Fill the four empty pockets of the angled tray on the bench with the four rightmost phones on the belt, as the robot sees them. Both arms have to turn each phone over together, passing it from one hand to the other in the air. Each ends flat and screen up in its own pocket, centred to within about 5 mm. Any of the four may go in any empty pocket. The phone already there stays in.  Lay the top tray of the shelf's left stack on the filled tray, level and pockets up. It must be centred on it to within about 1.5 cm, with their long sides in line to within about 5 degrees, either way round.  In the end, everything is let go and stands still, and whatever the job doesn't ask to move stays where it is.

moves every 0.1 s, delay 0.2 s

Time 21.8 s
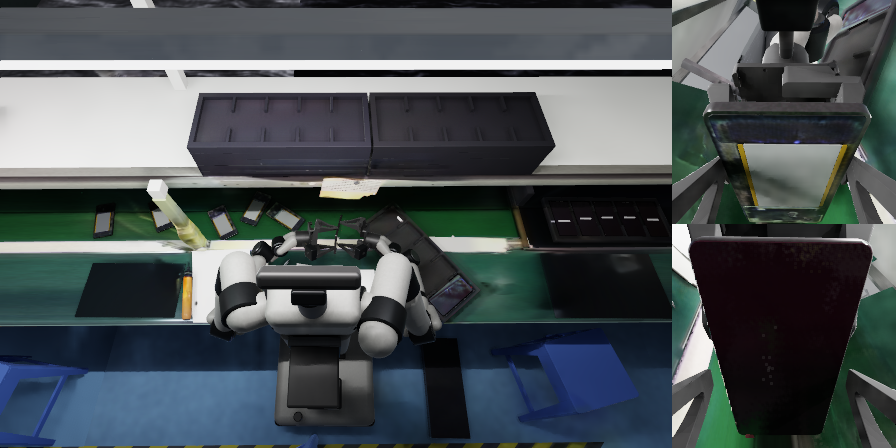C562 R509782392405511529507418557089e566752304 L508778386598515509493582443077e428755308

R497501501500500500475
R498501500500500500487
R498501500500500500488
R499501501500500500488 L500500500500500500514
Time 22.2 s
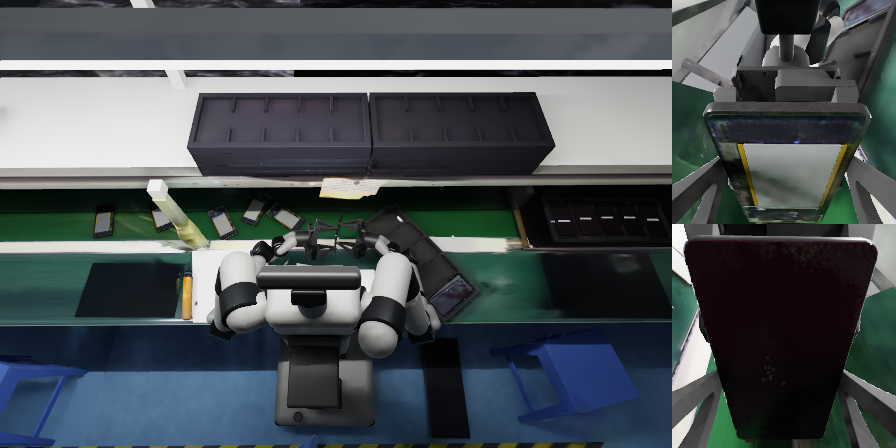C562 R509782392405511529507418557077e566753304 L508778386598515509493582443077e428755308

R499501500500500500488 L500500500500500500514
R503500499499500498490 L496500500500500501511
R507499498499500497490 L491502501500499503500
R517498493499499492490 L484504505499498509500
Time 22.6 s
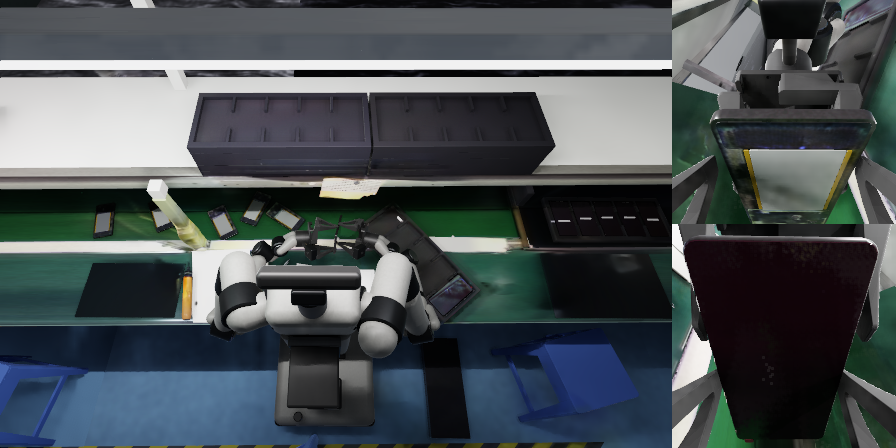C562 R509783393405512529507418557077e566753304 L508777386599514509493582443088e428754308

R524500489498499488490 L478508509498496514500
R532501487498500484490 L476513513497495518500
R534501485497499482490 L478516513496495519500
R533501482497498482490 L480517513497494520500
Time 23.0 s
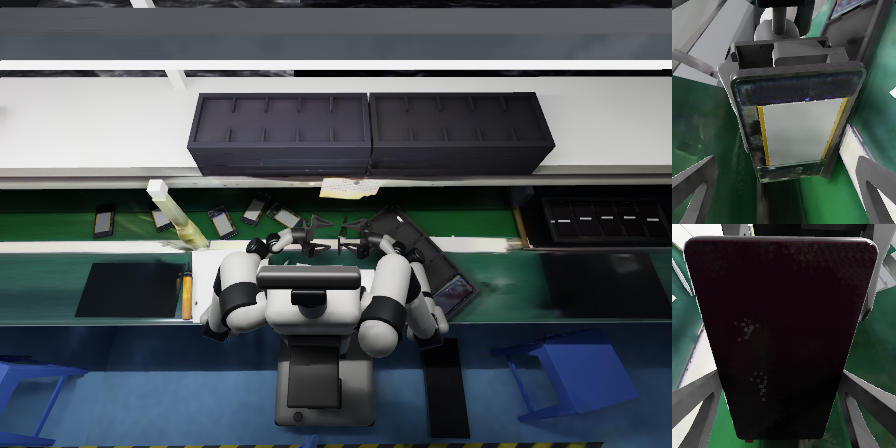C562 R515782391407524529497419558077e572749300 L503777388596525512485581443089e424753307

R534501483497498481490 L480517515497494521500
R533501483497499481490 L482516515497495520500
R532501482496498481490e516481481 L482516516497495520500
R530502481496498481490 L482515517498494520500
